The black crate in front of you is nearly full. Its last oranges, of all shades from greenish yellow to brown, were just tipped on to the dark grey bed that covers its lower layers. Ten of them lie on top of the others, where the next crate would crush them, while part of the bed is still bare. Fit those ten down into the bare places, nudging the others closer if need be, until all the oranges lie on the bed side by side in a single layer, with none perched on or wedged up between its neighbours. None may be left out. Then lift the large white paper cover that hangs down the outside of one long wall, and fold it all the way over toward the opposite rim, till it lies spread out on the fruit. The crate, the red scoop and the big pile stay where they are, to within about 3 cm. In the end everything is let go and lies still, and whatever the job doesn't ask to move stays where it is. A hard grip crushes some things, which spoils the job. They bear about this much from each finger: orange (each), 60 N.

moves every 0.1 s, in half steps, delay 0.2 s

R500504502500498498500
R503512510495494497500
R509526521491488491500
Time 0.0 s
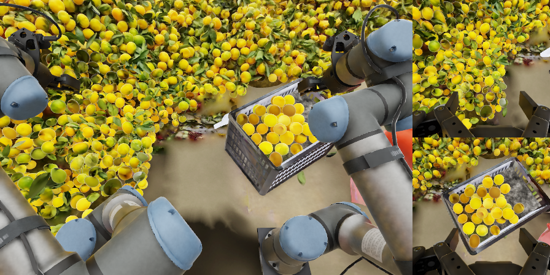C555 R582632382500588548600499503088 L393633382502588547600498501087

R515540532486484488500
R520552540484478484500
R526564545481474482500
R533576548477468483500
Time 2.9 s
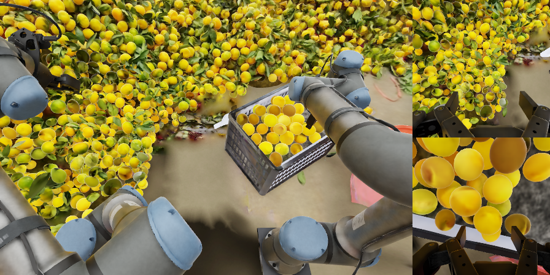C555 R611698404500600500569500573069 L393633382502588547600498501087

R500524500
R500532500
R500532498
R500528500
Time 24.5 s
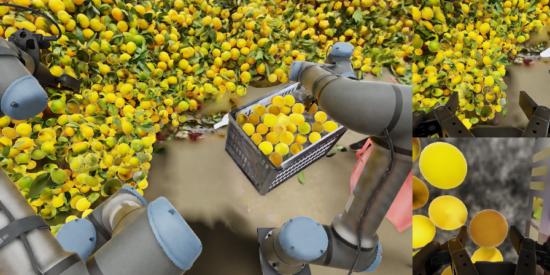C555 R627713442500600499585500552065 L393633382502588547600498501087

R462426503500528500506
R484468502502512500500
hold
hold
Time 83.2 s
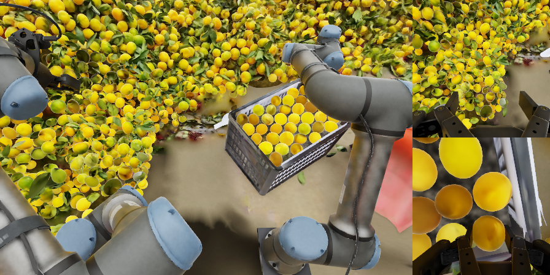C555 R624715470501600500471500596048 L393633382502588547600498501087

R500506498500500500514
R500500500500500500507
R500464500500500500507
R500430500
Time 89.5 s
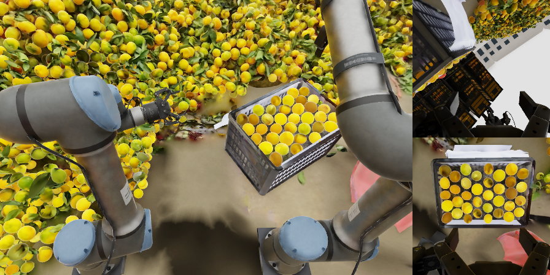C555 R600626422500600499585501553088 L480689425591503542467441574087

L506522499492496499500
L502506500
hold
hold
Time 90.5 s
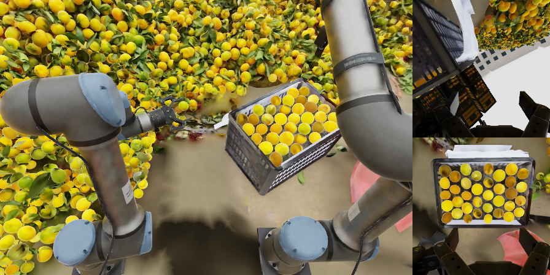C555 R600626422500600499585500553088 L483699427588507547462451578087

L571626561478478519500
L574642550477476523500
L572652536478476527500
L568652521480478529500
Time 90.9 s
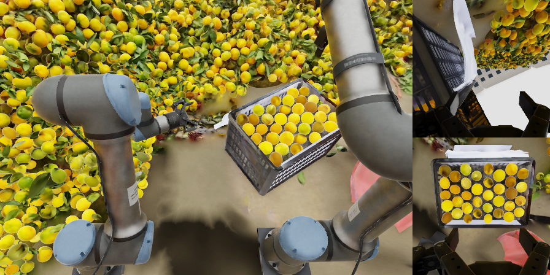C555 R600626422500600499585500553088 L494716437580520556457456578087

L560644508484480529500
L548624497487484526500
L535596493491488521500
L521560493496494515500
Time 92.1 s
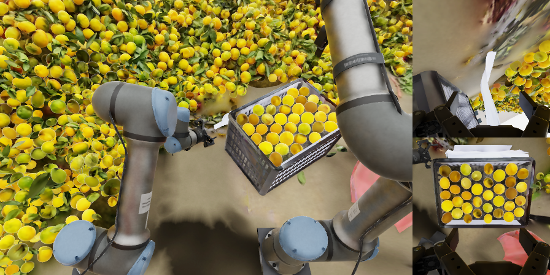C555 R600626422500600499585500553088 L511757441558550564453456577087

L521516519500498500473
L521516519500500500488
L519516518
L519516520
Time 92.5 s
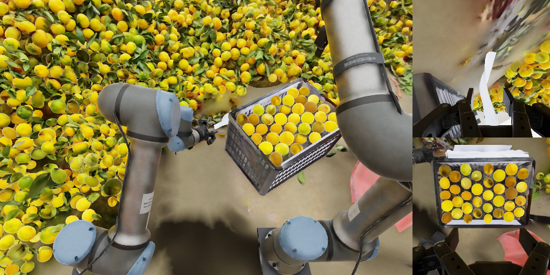C555 R600626422500600499585500553088 L514759445557550565452456576045

L521516519
L521518519
L519518520
L519518520
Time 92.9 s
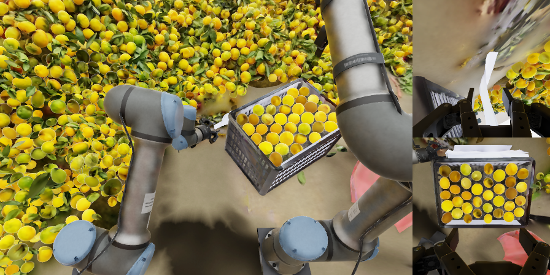C555 R600626422500600499585500553088 L517762448558550565453456576044

L519516520
L521516517500500500474
L521516517500500500474
L521518519498500500475
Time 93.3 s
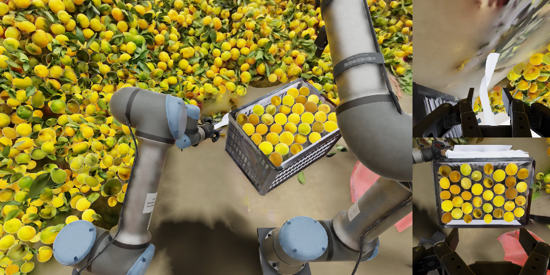C555 R600626422500600499585500553088 L521765452558550565453456576043

L506502525507500505490
L490486530516500510500
L478474531524500513500
L477468536524500513500
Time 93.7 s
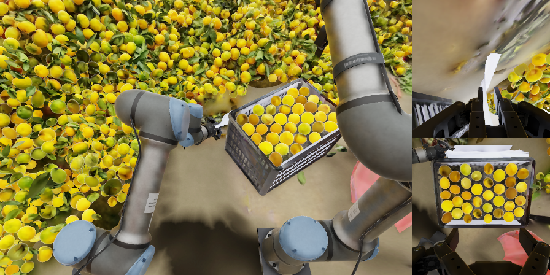C555 R600626422500600499585500553088 L523767457557550566453454575018

L480466533522500511500
L480464533522500511500
L482464531522502511500
L480464531522502513500
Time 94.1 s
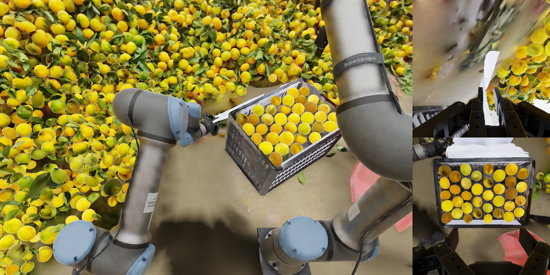C555 R600626422500600499585500553088 L519762463553544572458440568018

L482464529522502513500
L482462529524500513500
L482460527524500513500
L482460527522500513500
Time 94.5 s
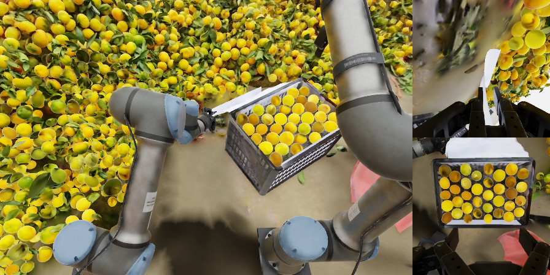C555 R600626422500600499585500553088 L516757467551539577463430560018

L483460527522500513500
L483460527522502513500
L483458527522502513500
L483458525522502513500
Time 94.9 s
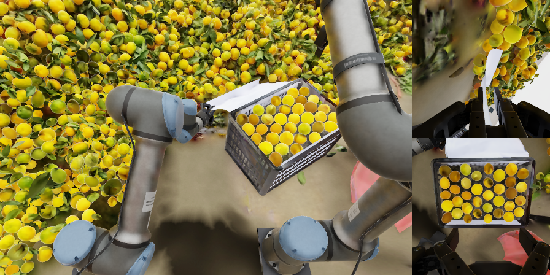C555 R600626422500600499585500553088 L513749473548530582470418548018

L487456522522500511500
L487454522522500511500
L487454522520502511500
L487454520520502513500
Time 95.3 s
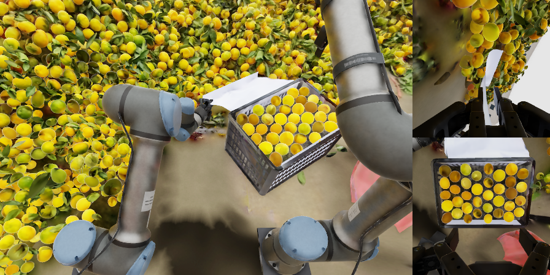C555 R600626422500600499585500553088 L510742477547523585477410537018

L485436522527502517500
L483418527535502519500
L482404527540502523500
L485404520540504523500
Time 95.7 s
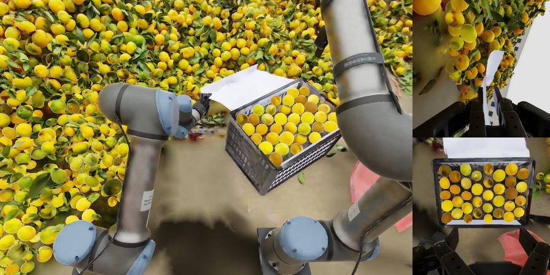C555 R600626422500600499585500553088 L508735481546516587485405526018

L492400513538504523500
L495400507538504523500
L500398500538502523500
L501400494538502523500
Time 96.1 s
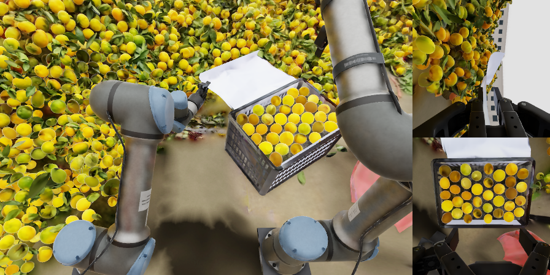C555 R600626422500600499585500553088 L505715485548499588501400499018

L506400487538502523500
L510402483538502523500
L515404476538502525500
L517406473538502525500
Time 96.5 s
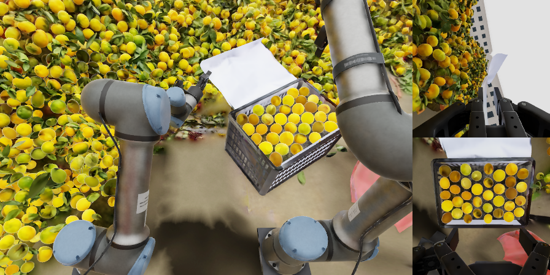C555 R600626422500600499585500553088 L506697484550486585515404475018

L521408465538504525500
L525410460538504525500
L530416453538502525500
L532418451538502525500
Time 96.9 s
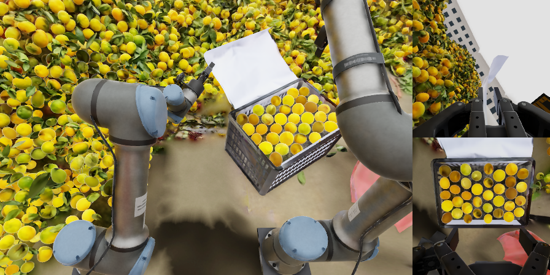C555 R600626422500600499585500553088 L509681479555474580529417453018

L535424445536502525500
L536426440536502525500
L539434434536502525500
L541438432538502525500
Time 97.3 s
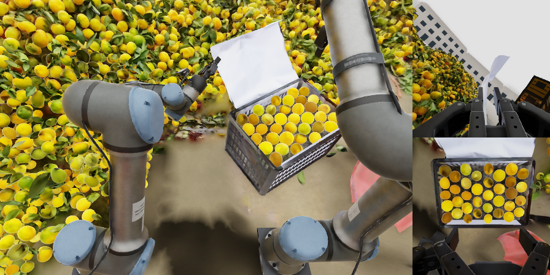C555 R600626422500600499585500553088 L515667470561466572540436435018

L528462456524502515500
L513482480511500507500
hold
hold
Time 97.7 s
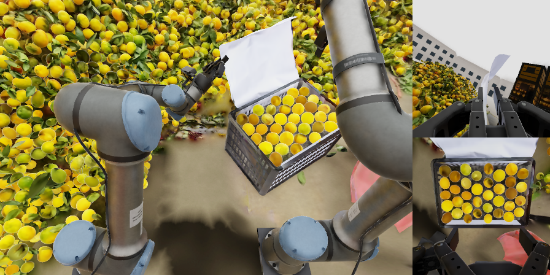C555 R600626422500600499585500553088 L521657460566461564547455424018

hold
hold
hold
hold
hold
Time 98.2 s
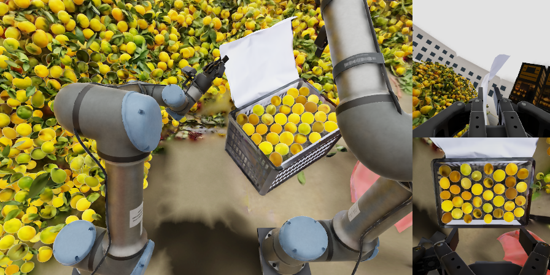C555 R600626422500600499585500553088 L521657460566461564547455424018

hold
L505494491505502503500
L512488482509502507500
L515484476511502509500
L517484475511500509500
L513484478511500509500
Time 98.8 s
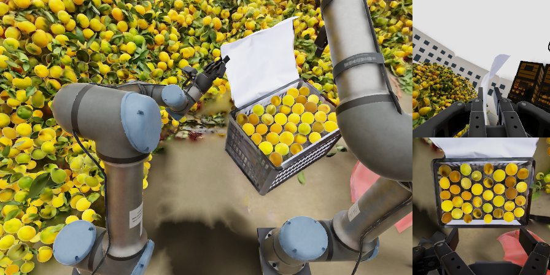C555 R600626422500600499585500553088 L522656459567461563547458423018

L515486476511500509500
L515486476511502509500
L517488473512502511500
L517486473512500511500
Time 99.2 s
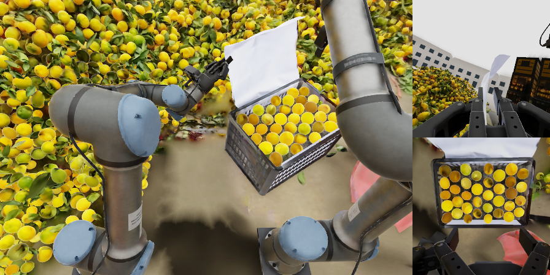C555 R600626422500600499585500553088 L525653454570460560550467420018

L515488476511500509500
L515490476511500509500
L515492476511502509500
L518490473512500511500
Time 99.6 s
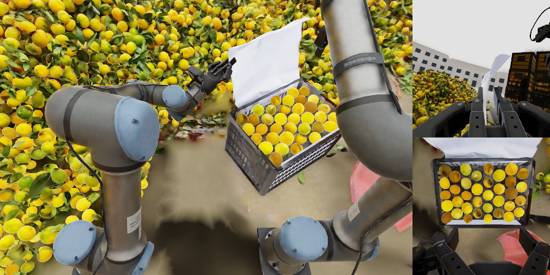C555 R600626422500600499585500553088 L528651449572460556551476418018

L518492473512500511500
L515492476511500509500
L515494474511502509500
L517494473511502509500
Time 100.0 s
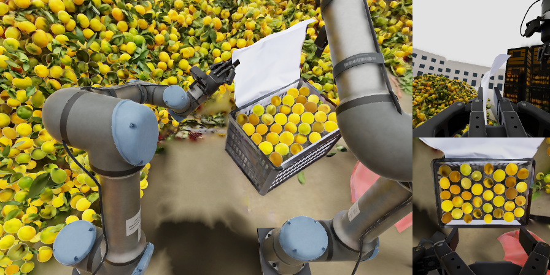C555 R600626422500600499585500553088 L531650445575461553552485416018

L518494471512500511500
L518496473512500511500
L515496476509500509500
L515498476511500509500
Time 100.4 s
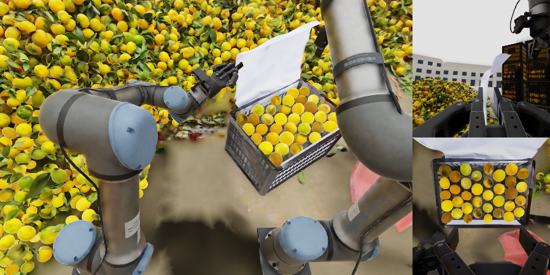C555 R600626422500600499585500553088 L534649440577461550552494415018

L517498473511500509500
L518498471512500511500
L518498471511500509500
L515500474509500509500
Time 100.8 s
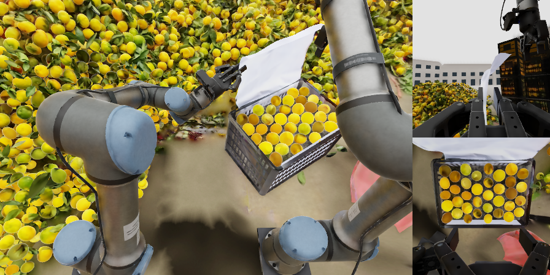C555 R600626422500600499585500553088 L536648435580463548552503415018

L517500473511500509500
L517500473510500511500
L518504471510500513500
L516504471510500513500
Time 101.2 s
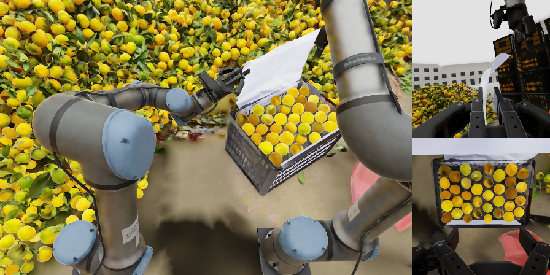C555 R600626422500600499585500553088 L539648430582464545552512415018

L517504475510500511500
L517504475510500511500
L517506475510500513500
L516504471510500515500
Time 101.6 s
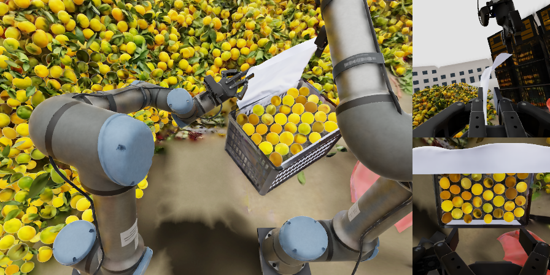C555 R600626422500600499585500553088 L542648426584467543551520416018

L518506471510500513500
L517504475508500511500
L515506478510500511500
L515508476510502513500
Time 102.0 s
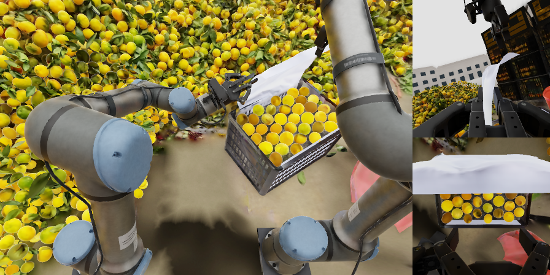C555 R600626422500600499585500553088 L546650420587472542549530418018

L517506473510502513500
L518508473510500513500
L515506478510500511500
L515508478510500511500
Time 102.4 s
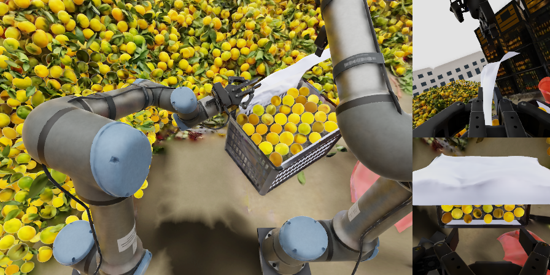C555 R600626422500600499585500553088 L548652416589477540546538420018

L515510478510502513500
L519510475510500513500
L517510475512500512500
L515508478510500511500
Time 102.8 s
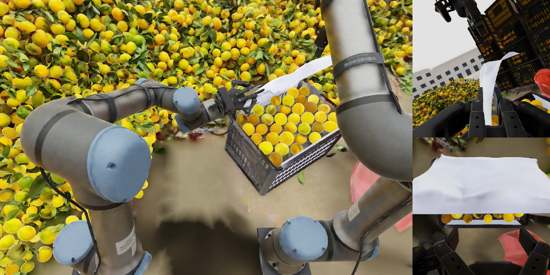C555 R600626422500600499585500553088 L551654411591482538542546422018

L513512480510500511500
L515514478508502511500
L515514478510502513500
L515514476510502513500
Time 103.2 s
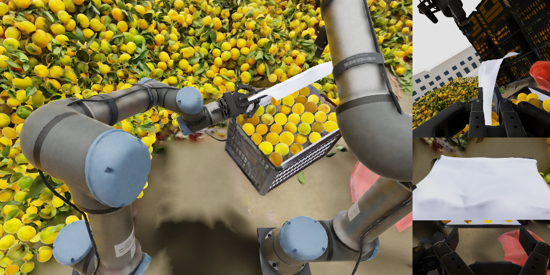C555 R600626422500600499585500553088 L554656407592486537539554425018

L513512480510500511500
L513514480510500511500
L513516480510500513500
L515518480512502512500
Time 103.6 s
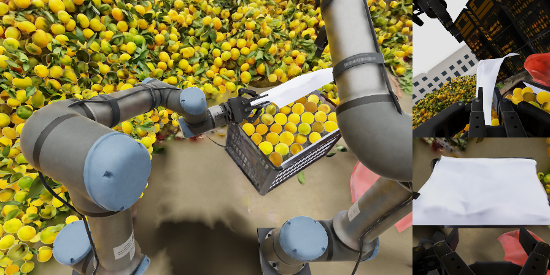C555 R600626422500600499585500553088 L556659403593491536534561428018

L515518480512502512500
L514518482510500511500
L514520482508500511500
L514522484510500511500
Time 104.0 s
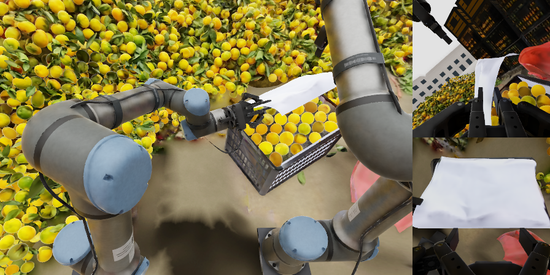C555 R600626422500600499585500553088 L558662399594495535529567432018

L514524482510502513500
L514524482510502513500
L512522484508502511500
L512524484510502511504
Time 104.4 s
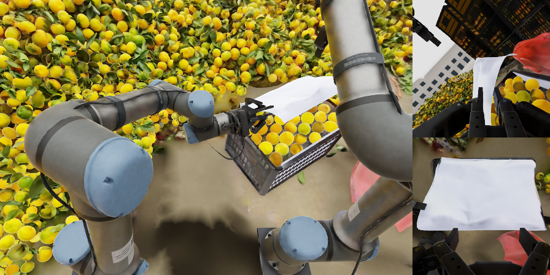C555 R600626422500600499585500553088 L561665395594500535523573436018

L512524486510500511500
L512526484510500513500
L512526484510502513500
L510526486510502511500
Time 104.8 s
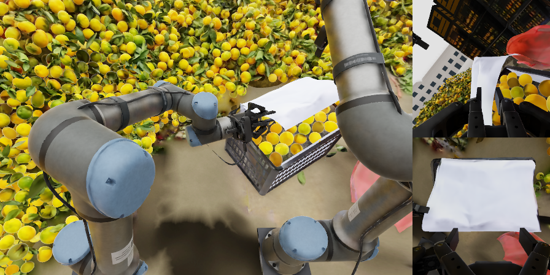C555 R600626422500600499585500553088 L563670392594506534516579441022

L510526486510502511500
L510528486510502511500
L510532484510502513500
L510530486510502513500
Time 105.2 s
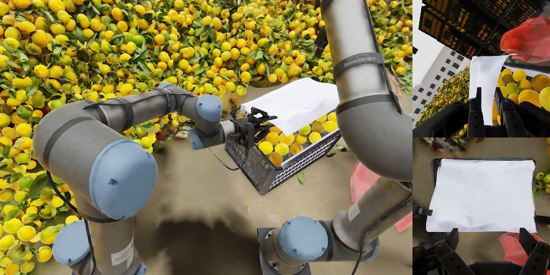C555 R600626422500600499585500553088 L565674389594511533510584446022

L509526489510502511500
L509526489510502511500
L509528491510502511500
L509532489510502513500
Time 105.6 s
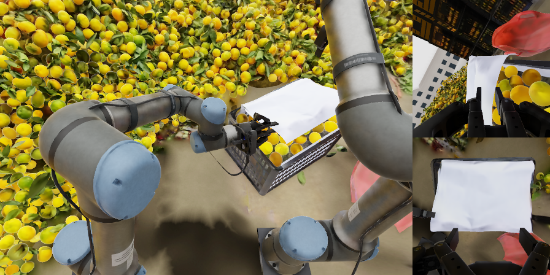C555 R600626422500600499585500553088 L566679386593516533503587451022

L509532489510502513500
L507528489510502511500
L507528491510502511500
L505530493510502511500
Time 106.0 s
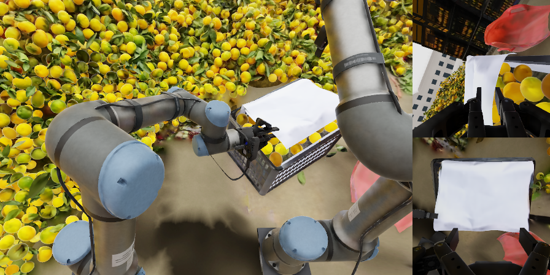C555 R600626422500600499585500553088 L568684384592521533495590457022

L507534491510502511500
L507534493510502511500
L507530493510502511500
L505532493510502511500
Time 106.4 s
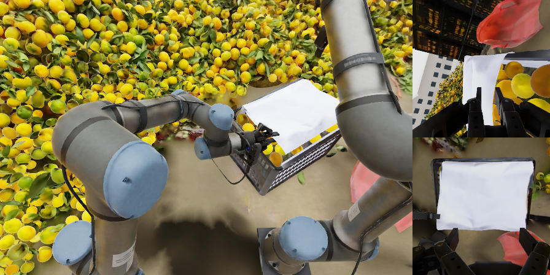C555 R600626422500600499585500553088 L569690382591525533489592463022

L505530493510504511500
L503534495510504511500
L503536495510504513500
L503532495510502511500
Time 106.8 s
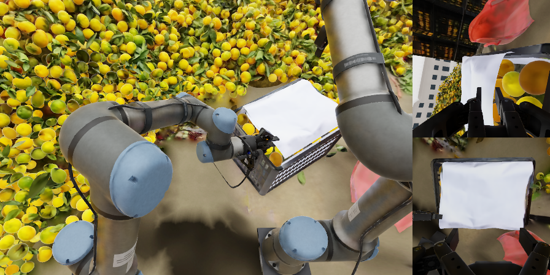C555 R600626422500600499585500553088 L569694381590528533483593468022

L495520491505500505500
L482508486
L473504483
L472500486
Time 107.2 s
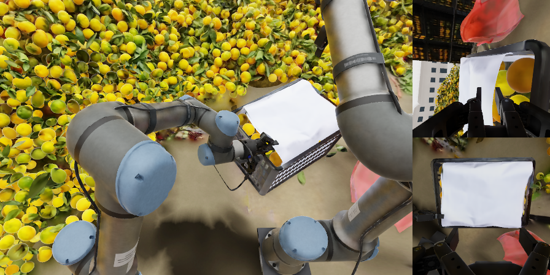C555 R600626422500600499585500553088 L569700379589532534476593473022

L472502486
L474500485
L454470472
L432440461
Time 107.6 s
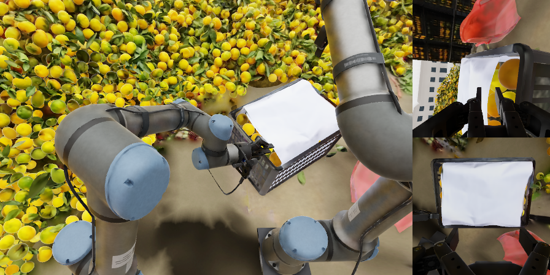C555 R600626422500600499585500553088 L564700376589532534476593473022

L414418451502500500540
L416418451500500500540
L416418451500500500540
L416418451500500500540
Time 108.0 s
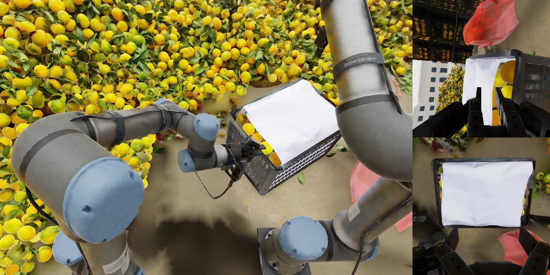C555 R600626422500600499585500553088 L552690368589532534476593474029

L447448469502500500540
L478478487500500500528
L500502502500500500516
hold
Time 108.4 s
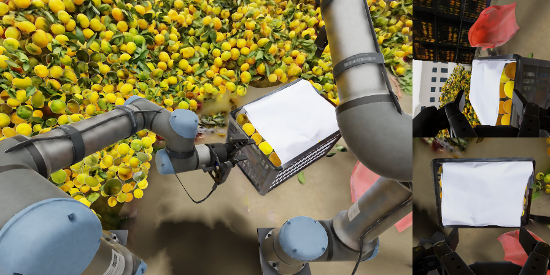C555 R600626422500600499585500553088 L539677361589532534476594474077

hold
hold
hold
hold
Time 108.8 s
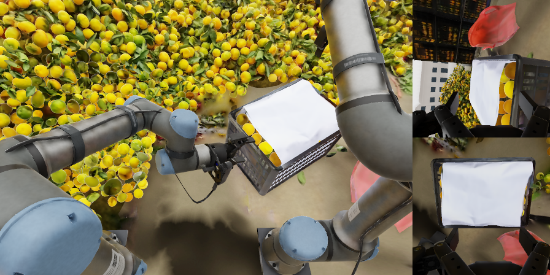C555 R600626422500600499585500553088 L539678361589532534476594474087

hold
hold
hold
hold
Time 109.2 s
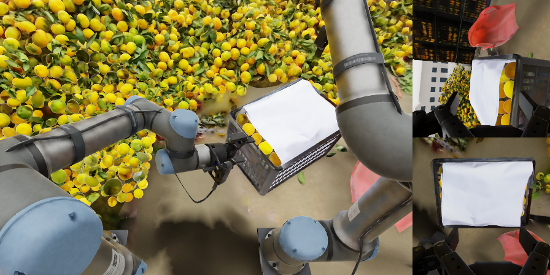C555 R600626422500600499585500553088 L539678361589532534476594474087

hold
hold
hold
hold
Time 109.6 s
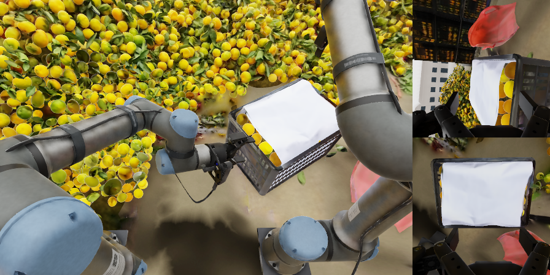C555 R600626422500600499585500553088 L539678361589532534476594474087

hold
hold
hold
